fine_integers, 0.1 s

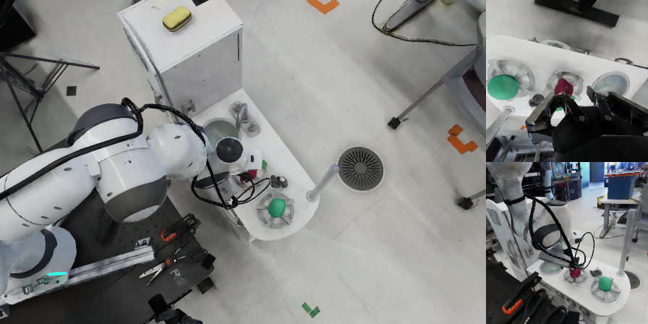R 580 -11 87, 10 10 -99, -24 97 7, 47. Camera 386 -348 1366, 17 26 -95, 84 -55 0
57951,-1126,8656,-3556,30029,1336,4721

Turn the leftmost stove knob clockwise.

55198,-1002,9841,-679,30348,1381,4267
